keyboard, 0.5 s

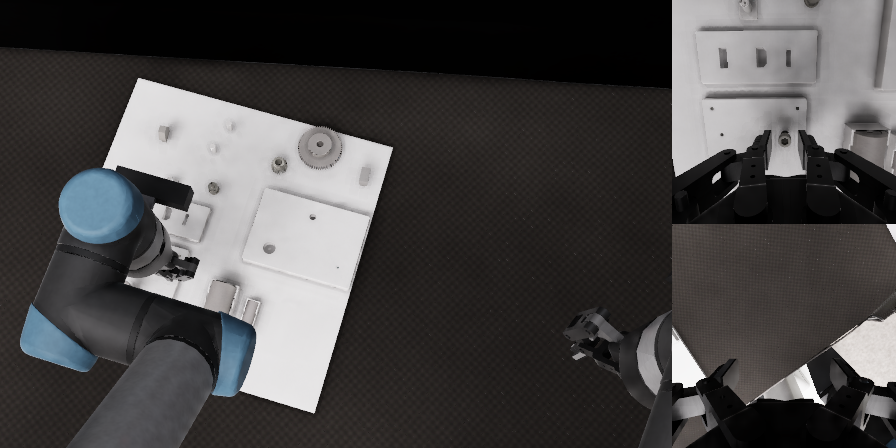R 270 801 80, 1 100 -1, 75 -1 -66, 85. L -233 1066 255, 0 100 1, 96 1 -28, 26. Camera 1111, 0 96 28, 100 0 0

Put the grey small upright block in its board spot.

L> r10
